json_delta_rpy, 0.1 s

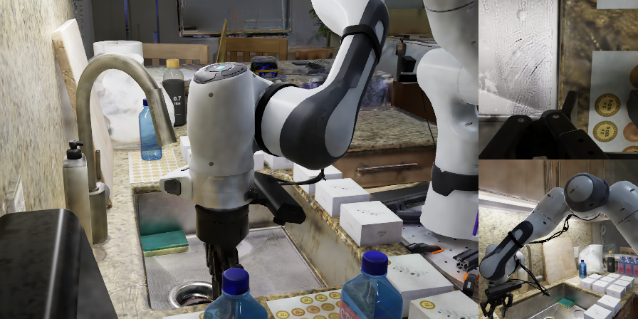R 629 167 16, 0 1 -100, 15 99 1, 40. Camera 875 772 459, -39 -87 -32, -91 41 0

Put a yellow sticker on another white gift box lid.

{"arm": {"position": {"x": -0.1, "y": 0.1, "z": -1.2}}}
